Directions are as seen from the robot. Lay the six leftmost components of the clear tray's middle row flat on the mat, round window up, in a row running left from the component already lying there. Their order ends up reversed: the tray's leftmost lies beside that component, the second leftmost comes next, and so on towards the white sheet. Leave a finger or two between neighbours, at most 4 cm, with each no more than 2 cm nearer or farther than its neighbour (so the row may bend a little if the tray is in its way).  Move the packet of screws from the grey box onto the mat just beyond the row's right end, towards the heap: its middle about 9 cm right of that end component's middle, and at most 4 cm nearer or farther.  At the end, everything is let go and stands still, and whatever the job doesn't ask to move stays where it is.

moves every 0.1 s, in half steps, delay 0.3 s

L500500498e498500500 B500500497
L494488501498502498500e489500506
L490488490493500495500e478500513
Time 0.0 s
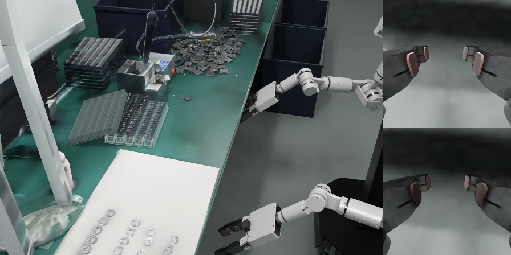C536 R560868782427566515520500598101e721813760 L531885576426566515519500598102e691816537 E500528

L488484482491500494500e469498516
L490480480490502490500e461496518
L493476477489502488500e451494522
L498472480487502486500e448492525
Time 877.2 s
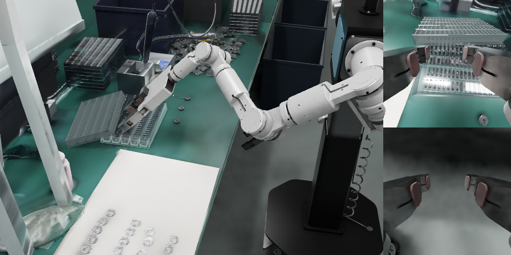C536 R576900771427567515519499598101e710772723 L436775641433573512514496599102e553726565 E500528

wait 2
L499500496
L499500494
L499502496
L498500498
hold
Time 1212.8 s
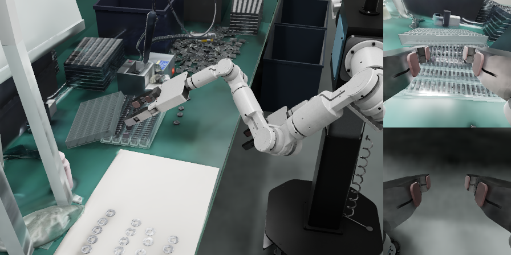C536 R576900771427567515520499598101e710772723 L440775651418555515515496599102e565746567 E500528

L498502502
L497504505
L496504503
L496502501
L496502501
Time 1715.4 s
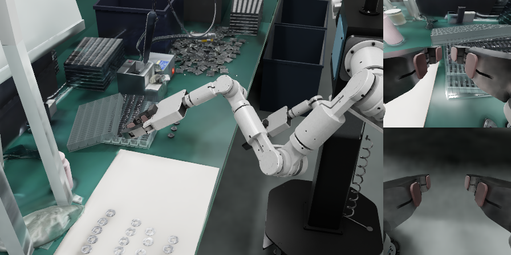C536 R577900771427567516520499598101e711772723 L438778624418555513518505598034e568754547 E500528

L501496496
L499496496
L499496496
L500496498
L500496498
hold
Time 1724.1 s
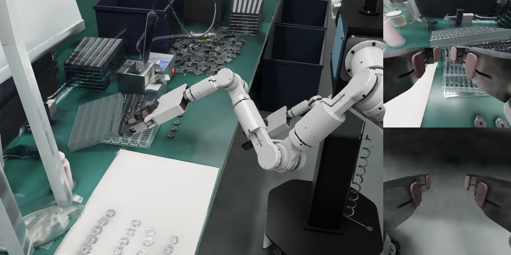C536 R576900771427567515519499598101e710772723 L439773625417555509516509598030e567751554 E500528

L500498508476500505500e504492544
L499502506484500503500e511502535
L503508504488500500500
L500502502492500500500
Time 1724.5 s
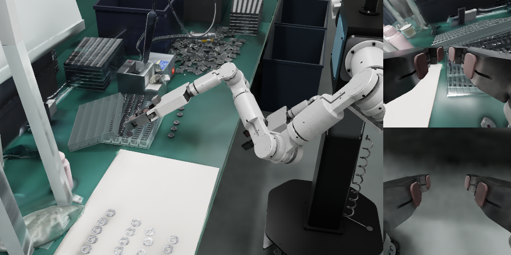C536 R576900771427567515519499598101e710772723 L439772628414551497515530594023e565747561 E500528

L498502500
L500504500e512510508
L500504498e514512508
L502504500
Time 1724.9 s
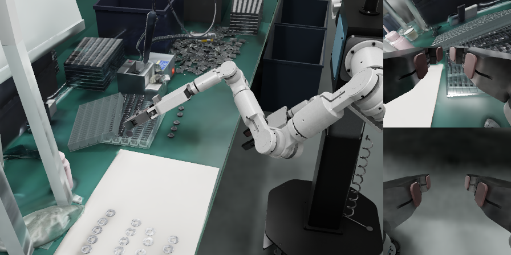C536 R576900771427567515519499598101e710772723 L439773628414551494515535592025e566747566 E500528

hold
hold
hold
hold
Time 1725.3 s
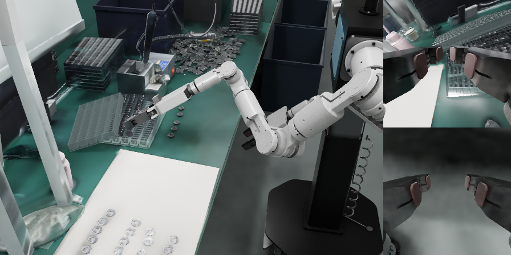C536 R576900771427567515519499598101e710772723 L439773628414551494514536592031e567748567 E500528

hold
hold
hold
hold
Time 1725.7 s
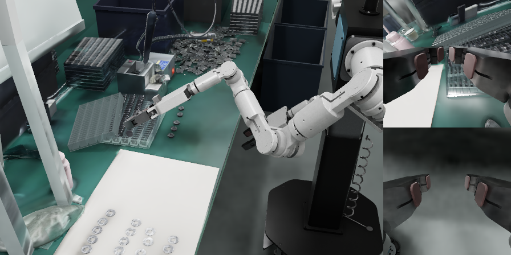C536 R576900771427567515519499598101e710772723 L439773628414551494514536592030e567748567 E500528

hold
hold
hold
hold
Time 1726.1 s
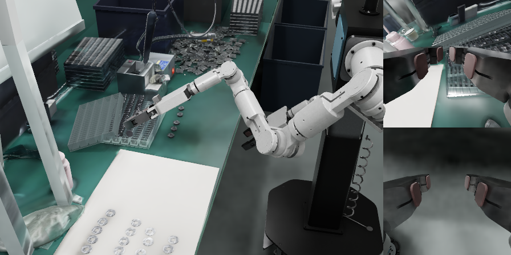C536 R576900771427567515519499598101e710772723 L439773628414551494514536592024e567748567 E500528

hold
hold
hold
hold
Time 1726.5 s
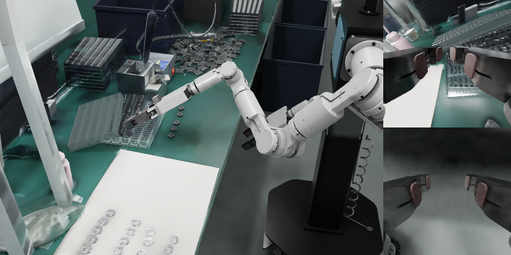C536 R576900771427567515519499598101e710772723 L439773628414551494514536592031e567748567 E500528

hold
hold
hold
hold
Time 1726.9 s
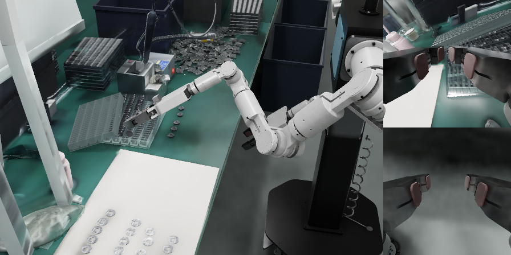C536 R576900771427567515519499598101e710772723 L439773628414551494514536592031e567748567 E500528

hold
hold
hold
hold
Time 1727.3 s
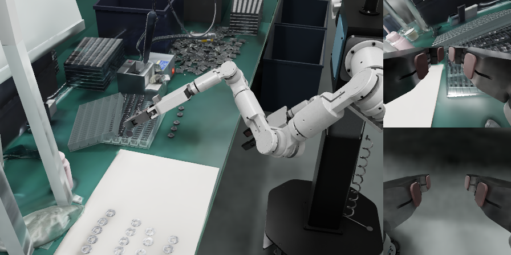C536 R576900771427567515519499598101e710772723 L439773628414551494514536592027e567748567 E500528

hold
hold
hold
hold
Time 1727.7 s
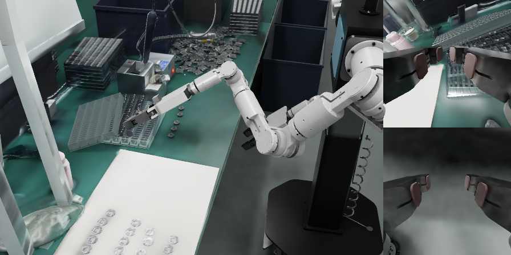C536 R576900771427567515519499598101e710772723 L439773628414551494514536592024e567748567 E500528

hold
hold
hold
hold
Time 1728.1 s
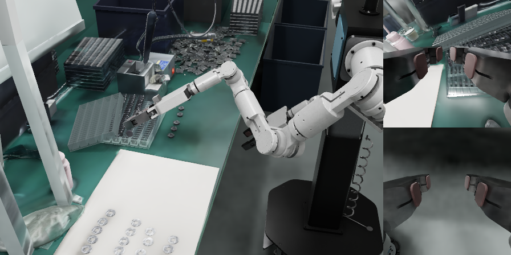C536 R576900771427567515519499598101e710772723 L439773628414551494514536592029e567748567 E500528

hold
hold
hold
hold
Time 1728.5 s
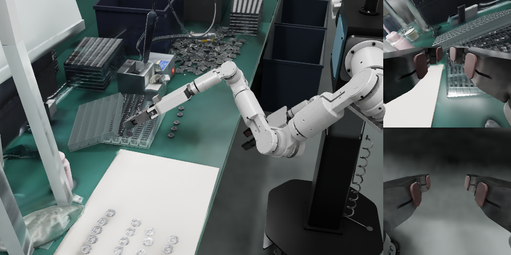C536 R576900771427567515519499598101e710772723 L439773628414551494514536592031e567748567 E500528

hold
hold
hold
hold
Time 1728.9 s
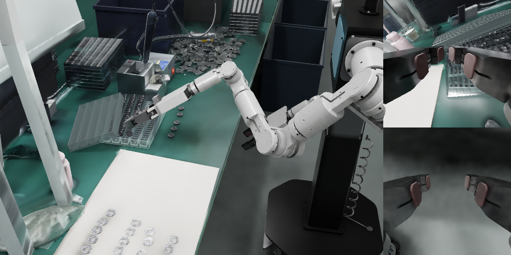C536 R576900771427567515519499598101e710772723 L439773628414551494514536592028e567748567 E500528

hold
hold
hold
hold
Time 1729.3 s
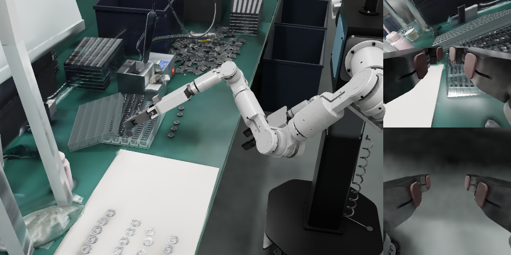C536 R576900771427567515519499598101e710772723 L439773628414551494514536592023e567748567 E500528

hold
hold
hold
hold
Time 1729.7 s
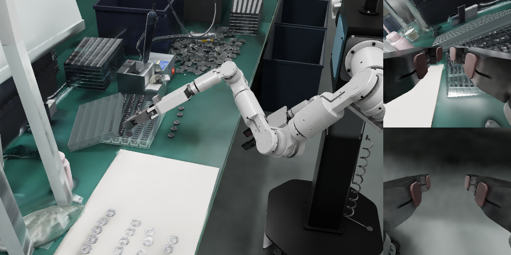C536 R576900771427567515519499598101e710772723 L439773628414551493514536592028e567748567 E500528

hold
hold
hold
hold
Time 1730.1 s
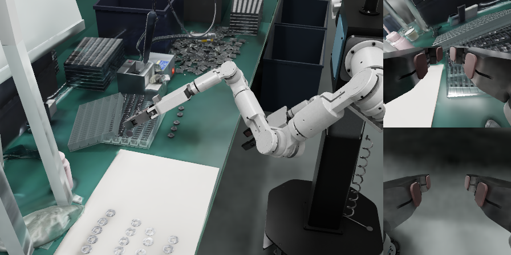C536 R576900771427567515519499598101e710772723 L439773628414551493514536592031e567748567 E500528

hold
hold
hold
hold
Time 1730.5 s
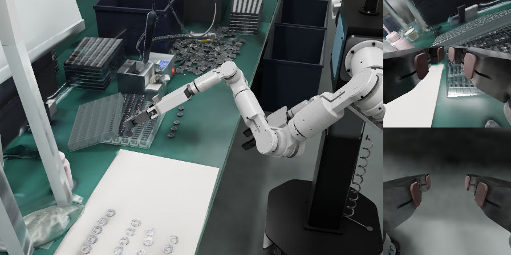C536 R576900771427567515519499598101e710772723 L439773628414551493514536592029e567748567 E500528

hold
L500502502
L502504502
L503504504
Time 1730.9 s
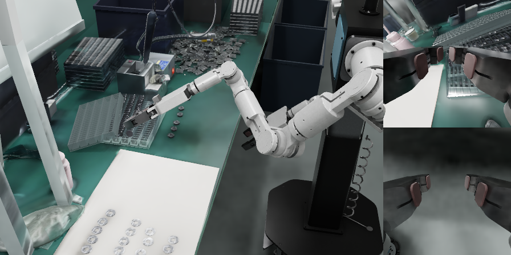C536 R576900771427567515519499598101e710772723 L439773628414551494514536592024e567748567 E500528

L502502502
L500502500
L500506500
L500504500
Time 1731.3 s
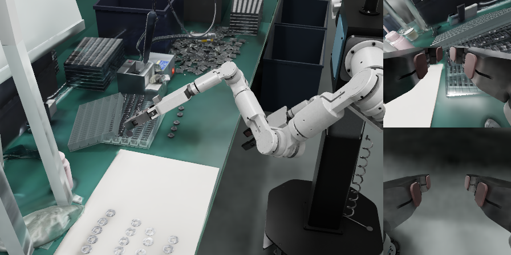C536 R576900771427567515519499598101e710772723 L440774628414551494514536592031e568748567 E500528

L500504500
L500506502
L500504500
hold
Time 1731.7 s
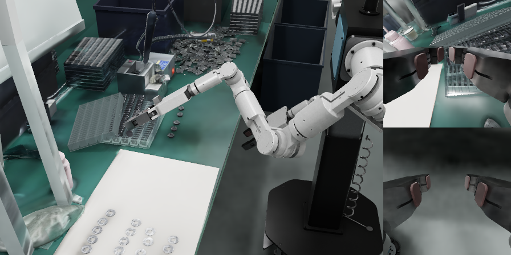C536 R576900771427567515519499598101e710772723 L440775628414551494515536592031e568749567 E500528

Le507506505
Le507506505
hold
hold
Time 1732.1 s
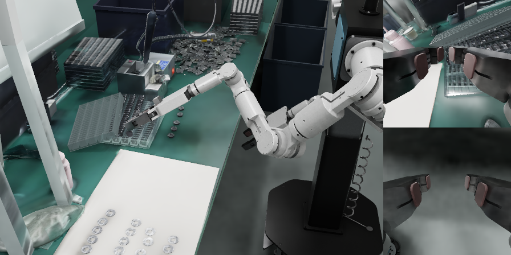C536 R576900771427567515519499598101e710772723 L440775628414551494514536592023e568749567 E500528

hold
hold
hold
hold
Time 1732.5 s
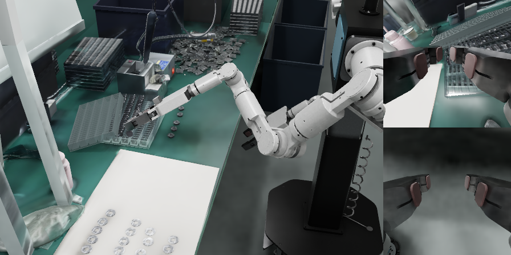C536 R576900771427567515519499598101e710772723 L440775628414551494514536592027e569749567 E500528

hold
hold
hold
hold
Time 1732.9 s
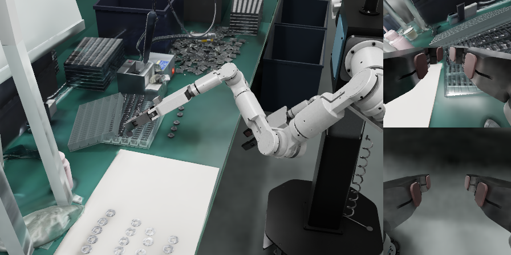C536 R576900771427567515519499598101e710772723 L440775629414551494514536592031e569749567 E500528

hold
hold
hold
hold
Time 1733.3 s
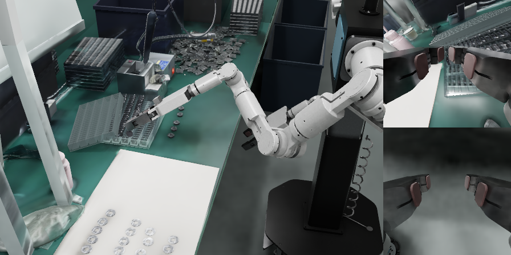C536 R576900771427567515519499598101e710772723 L440775629414551494514536592025e569749567 E500528

hold
hold
hold
hold
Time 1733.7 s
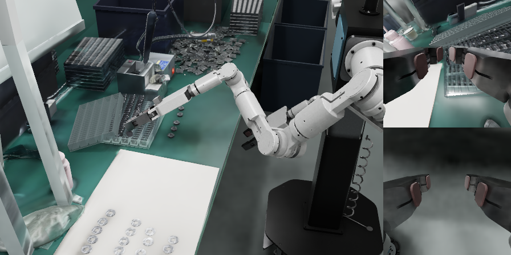C536 R576900771427567515519499598101e710772723 L440775629414551494514536592024e569749567 E500528

hold
hold
hold
hold
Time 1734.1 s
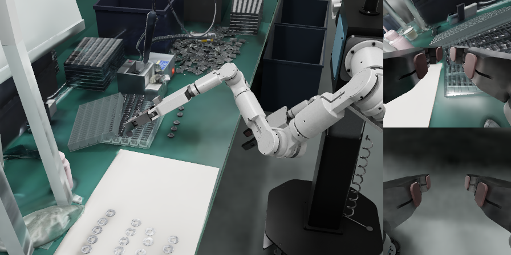C536 R576900771427567515519499598101e710772723 L440775629414551494514536592031e569749567 E500528

hold
hold
hold
hold
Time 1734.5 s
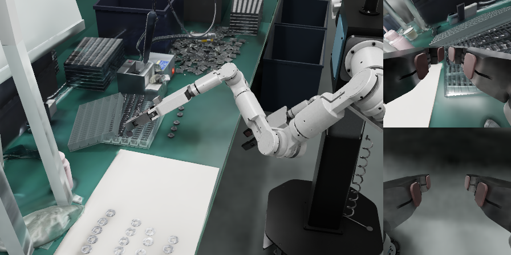C536 R576900771427567515519499598101e710772723 L440775629414551494514536592029e569749567 E500528

hold
hold
hold
hold
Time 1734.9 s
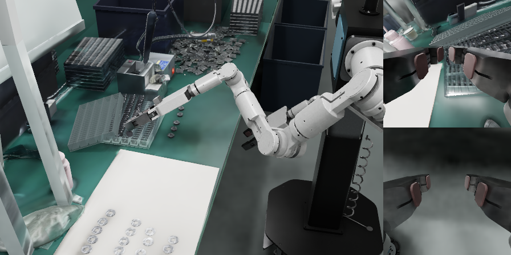C536 R576900771427567515519499598101e710772723 L440775629414551494514536592025e569749567 E500528

hold
hold
hold
hold
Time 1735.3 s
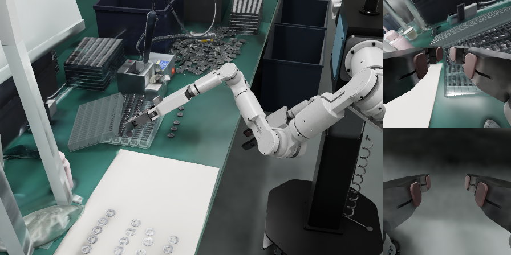C536 R576900771427567515519499598101e710772723 L440775629414551494514536592025e569749567 E500528

hold
hold
hold
hold
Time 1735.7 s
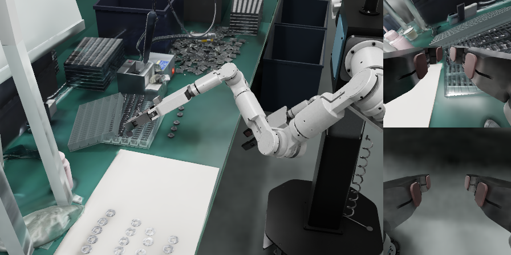C536 R576900771427567515519499598101e710772723 L440775629414551494514536592030e569749567 E500528

hold
hold
hold
hold
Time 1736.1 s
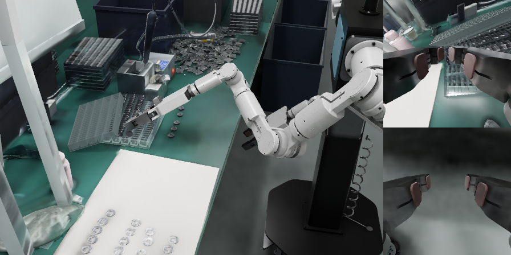C536 R576900771427567515519499598101e710772723 L440775629414551494514536592030e569749567 E500528

hold
hold
hold
hold
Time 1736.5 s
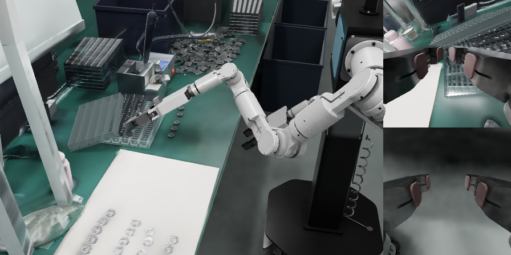C536 R576900771427567515519499598101e710772723 L440775629414551494514536592024e569749567 E500528

hold
hold
hold
L502500502500500500496
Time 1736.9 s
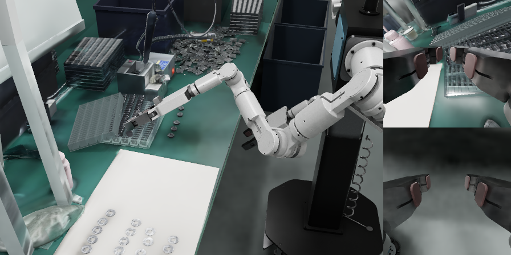C536 R576900771427567515519499598101e710772723 L440775629414551494514536592031e569749567 E500528

L505500503
L503500504500500500506
L500502502
L500502500
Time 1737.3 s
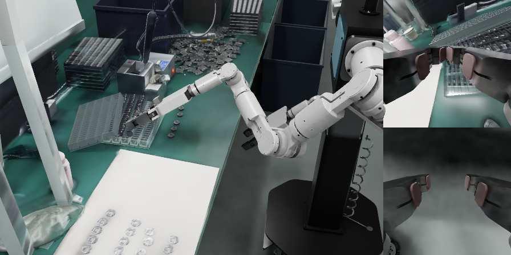C536 R576900771427567515519499598101e710772723 L440775629414551494515536592024e569750567 E500528

L502504500
L502504500
hold
hold
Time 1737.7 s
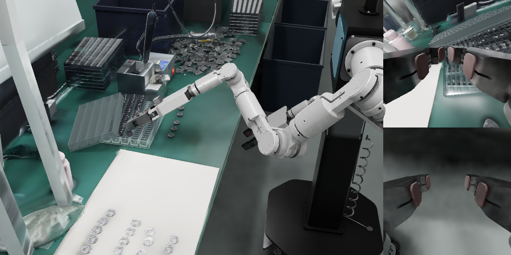C536 R576900771427567515519499598101e710772723 L440775629414551494514536592023e569750568 E500528

hold
hold
hold
hold
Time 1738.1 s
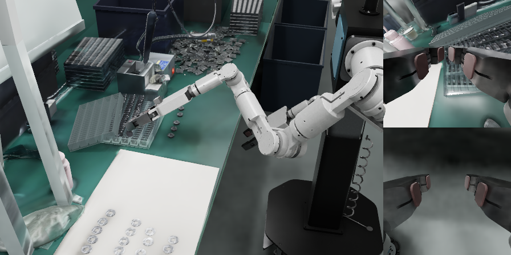C536 R576900771427567515519499598101e710772723 L440775629414551493514536592022e569750568 E500528

hold
hold
hold
hold
hold
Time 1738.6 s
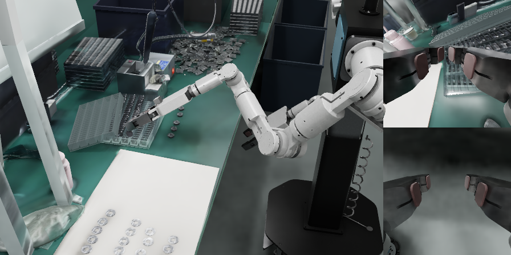C536 R576900771427567515519499598101e710772723 L440775629414551493514536592023e569750568 E500528

hold
hold
hold
hold
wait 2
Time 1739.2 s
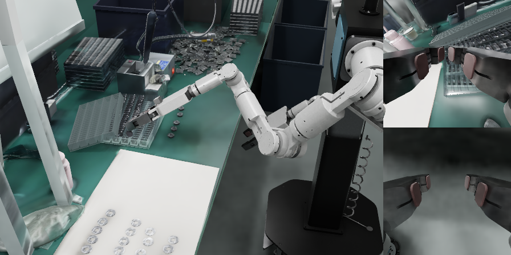C536 R576900771427567515519499598101e710772723 L440775629414551493514536592023e569750568 E500528

hold
hold
hold
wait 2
L498500502
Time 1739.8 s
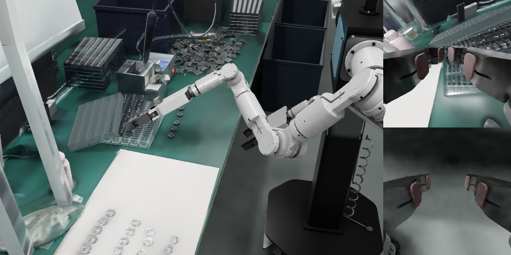C536 R576900771427567515519499598101e710772723 L440775629414551493514536592023e569750568 E500528

L499502504
hold
L500504500
L500504500
L500504500
hold
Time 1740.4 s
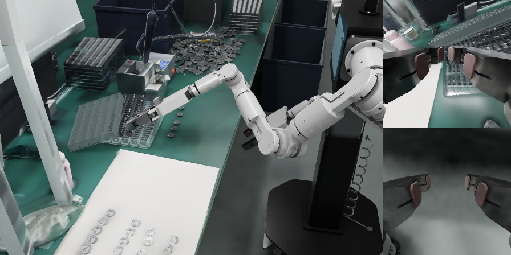C536 R576900771427567515519499598101e710772723 L440775629414551493514536592023e569750568 E500528

hold
hold
hold
L498498502
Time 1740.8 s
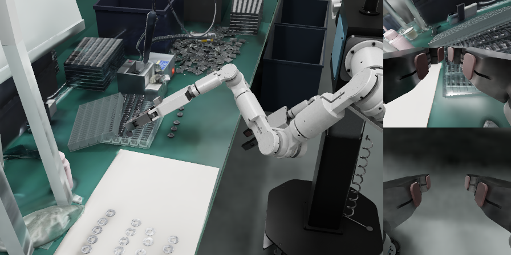C536 R576900771427567515519499598101e710772723 L440776629414550493514536592023e569750568 E500528

L498494502
L498492500
L500492502
L501494504
hold
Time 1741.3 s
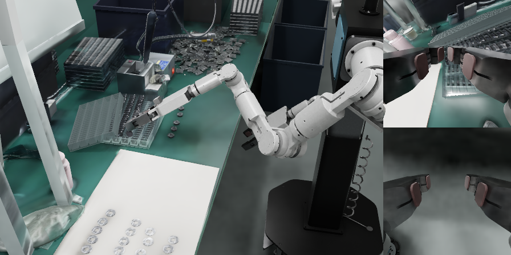C536 R576900771427567515519499598101e710772723 L440776629414551494514536592023e569750568 E500528

L500502502
L500504500
L500504500
L498504500
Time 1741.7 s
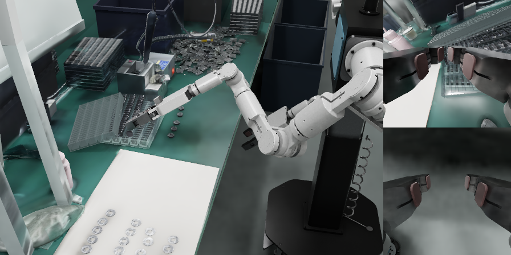C536 R576900771427567515519499598101e710772723 L440776630414551494514536592023e569750568 E500528

L498504500
L500504500
L500504500
hold
L500504500
L500506500
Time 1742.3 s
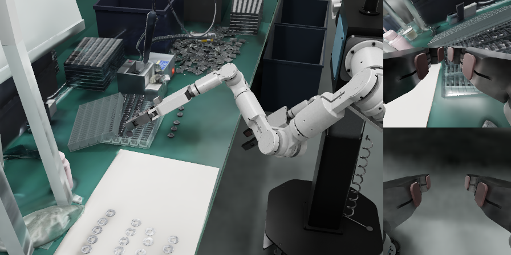C536 R576900771427567515519499598101e710772723 L440776630414550493514536592023e569750568 E500528

L500506500
hold
hold
hold
